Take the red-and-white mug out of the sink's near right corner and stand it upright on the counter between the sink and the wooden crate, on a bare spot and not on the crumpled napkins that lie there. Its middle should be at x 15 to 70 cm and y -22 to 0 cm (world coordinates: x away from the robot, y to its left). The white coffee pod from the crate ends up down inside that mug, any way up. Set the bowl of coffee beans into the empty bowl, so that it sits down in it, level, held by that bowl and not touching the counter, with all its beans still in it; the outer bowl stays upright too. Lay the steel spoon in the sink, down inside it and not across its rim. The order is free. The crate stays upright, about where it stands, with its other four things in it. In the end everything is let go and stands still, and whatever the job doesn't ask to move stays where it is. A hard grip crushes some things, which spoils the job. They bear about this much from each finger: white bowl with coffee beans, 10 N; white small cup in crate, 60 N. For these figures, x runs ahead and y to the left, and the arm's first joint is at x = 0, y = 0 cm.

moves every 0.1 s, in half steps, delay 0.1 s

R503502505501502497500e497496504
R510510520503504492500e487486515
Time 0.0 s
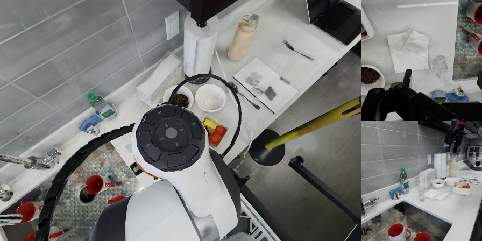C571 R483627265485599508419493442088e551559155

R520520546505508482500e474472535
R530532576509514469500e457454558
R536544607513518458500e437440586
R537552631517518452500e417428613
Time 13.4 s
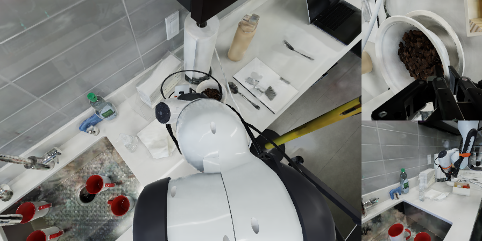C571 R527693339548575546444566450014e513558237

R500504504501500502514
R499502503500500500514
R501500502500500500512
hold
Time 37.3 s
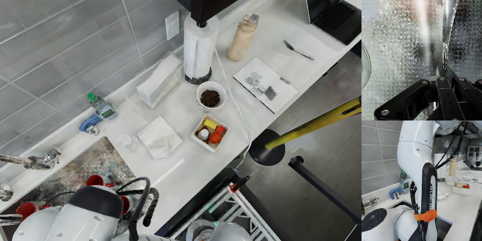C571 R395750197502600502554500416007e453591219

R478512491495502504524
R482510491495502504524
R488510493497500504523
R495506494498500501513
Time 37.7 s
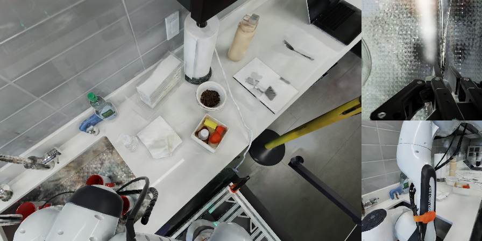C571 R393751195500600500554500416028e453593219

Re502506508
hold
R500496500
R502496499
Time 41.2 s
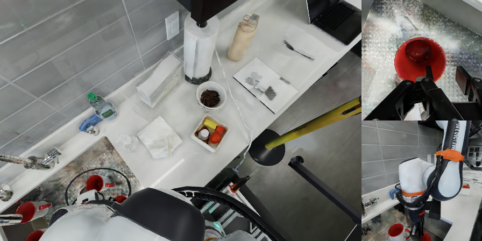C571 R428715217507599490454495411038e489557219

R540488545491532495500
R533488537494526496500
R527488529494522496500
R524488526495518498500
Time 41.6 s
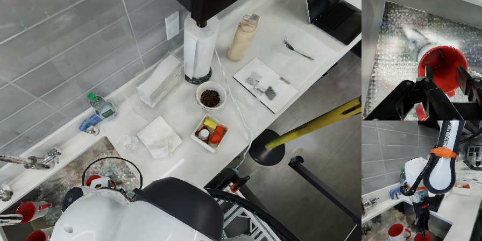C571 R434716223509598484439493421038e492556222

R518486524496516497500
R518488523497512499500
R512488516498508501500
R510488517498508501500
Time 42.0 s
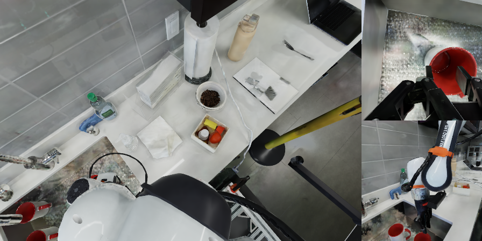C571 R436716225509598481433492426038e494556223

R513488518497508499500
R514488520497510499500
R511486519498506501500
R505486515
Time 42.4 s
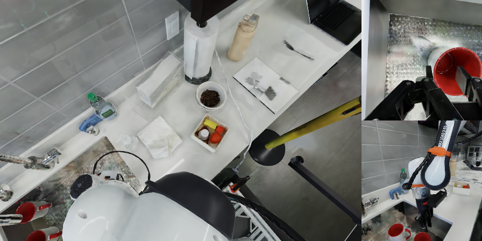C571 R438716227510597479429492430038e495556224

R503486512
R502486508
R501488506
R502488508
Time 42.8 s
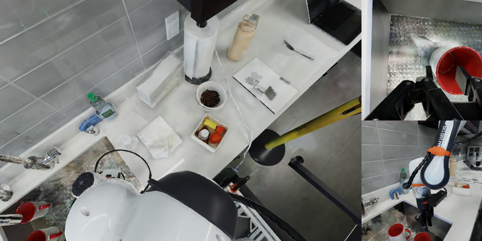C571 R438715227509597479429491430038e495556224

R502488508
R503492505
R504494503
hold
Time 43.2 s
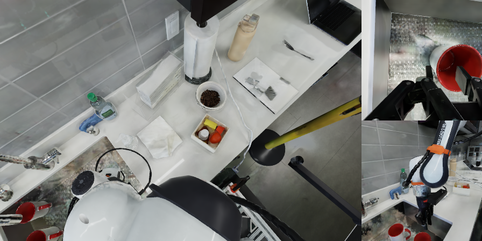C571 R439714228509597479429491430038e496555222

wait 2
R497504499
R497504499
R497504499
R497504499
R497504499
R497504499
R493526499
R488550497
R487550500
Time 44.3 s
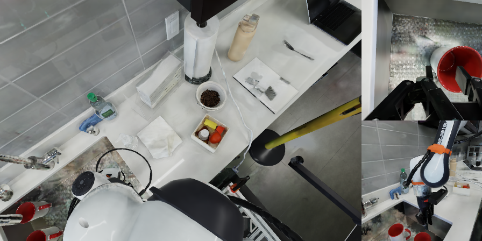C571 R439715228509597479430492429038e495556223

R482560500
R481560502
R482560504
R484556503
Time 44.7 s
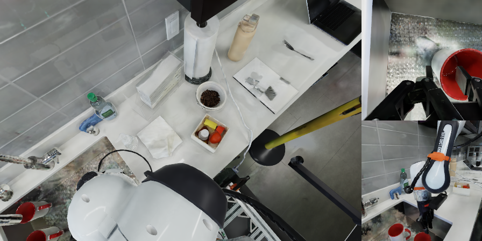C571 R439722227509597478430491429038e491560228

R484548503
R485542505
R485536505
R487532506
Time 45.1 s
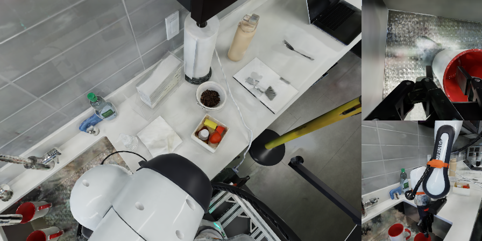C571 R439727227509597478430490429038e488563232

R487532506
R487532506
R489526505
R489520505
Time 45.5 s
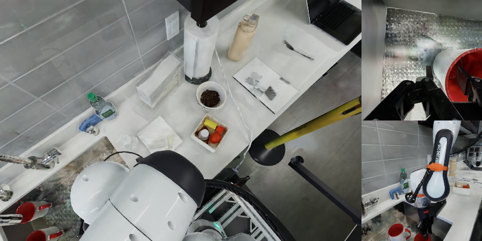C571 R439730227509597477430490429038e486566233

R490516507
R490512507504504500500
R490512507504504500500
R491510504
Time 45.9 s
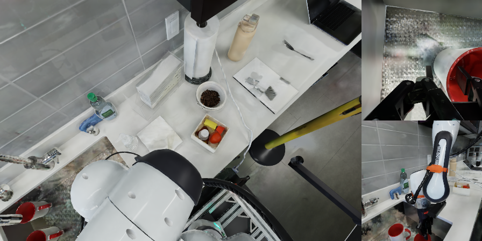C571 R438730227509597478430491430038e485566234

R494508501502502499462
R496506502502500499462
R499502503500500500465
R501500502500500500475
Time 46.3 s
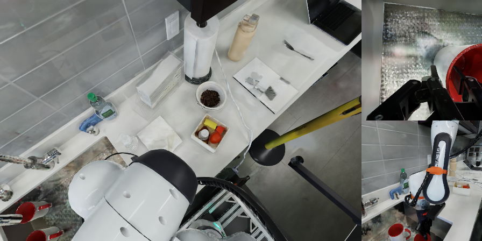C571 R437732228509597479429492430016e484567234

R503498501500500500484
R504498500500500500491
R506498499500500500491
R506498499500500500491
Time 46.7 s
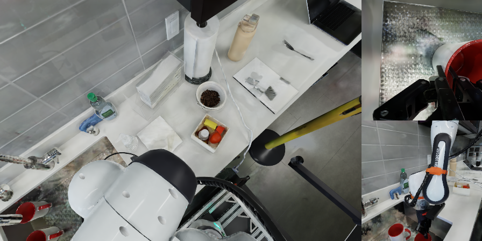C571 R437732228509597479429491430009e483568234

R506498499
R506498499
R506498499
R506498499
R506498499
R505498497
R505498497
R504498498
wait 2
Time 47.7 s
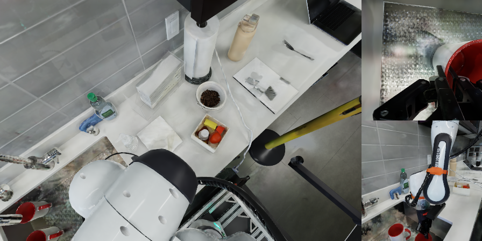C571 R437732228509597479429491430009e484567234

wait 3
R498478501
R498458501
R499416503
R501378506
R504344509
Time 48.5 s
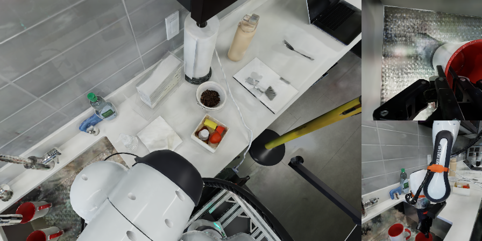C571 R437726227508597478428490431009e489563230

R511322513
R515314513
R516362510506496499491
R515362508506494499491
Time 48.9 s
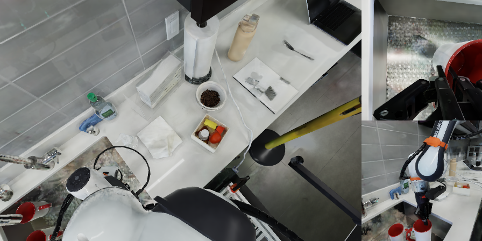C571 R437703228508597477428490432009e500551213

R532368516504496500491
R543362528
R557390546
R565424553503496505491
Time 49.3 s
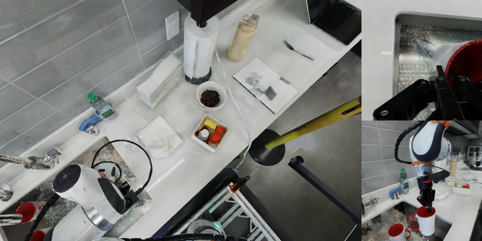C571 R444687232511597479428493431009e508546193

R570456553501496506491
R551476537496496506491
R549484536495496507491
R548484539495496507491
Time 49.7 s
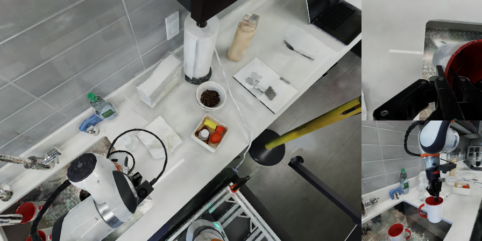C571 R458684240511597481428494431009e512545183

R555484549496496506491
R543482544498496505491
R547482546497494504491
R550482549497494504491
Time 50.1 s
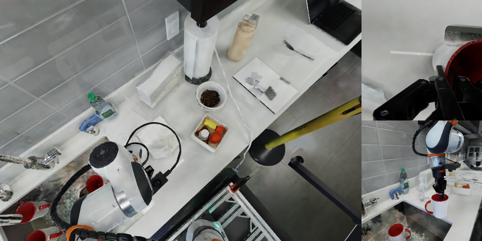C571 R466685246510597480427493432009e513545183

R557482554497494504491
R547482546498496505491
R549482547498496505491
R551484551498494505491
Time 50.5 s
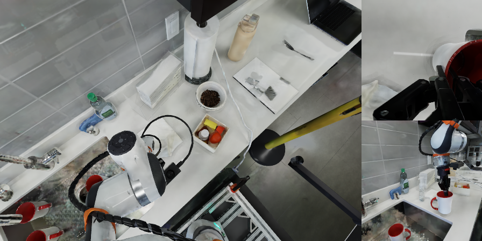C571 R477685253510597479427493432009e514545185

R561484557500494504491
R547484551500494504491
R550486553500496504491
R552488557500494504491
